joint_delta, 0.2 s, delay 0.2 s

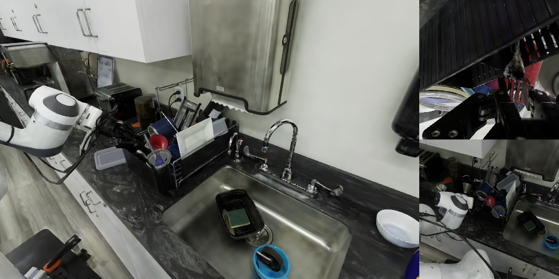R joints -64 -44 95 -147 -17 163 108, 510 132 184, 57 -51 -65, 76 62 18, 23. Camera 71 -457 597, 73 46 -51, 52 -85 -2

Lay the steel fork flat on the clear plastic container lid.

R637438383530482363449477
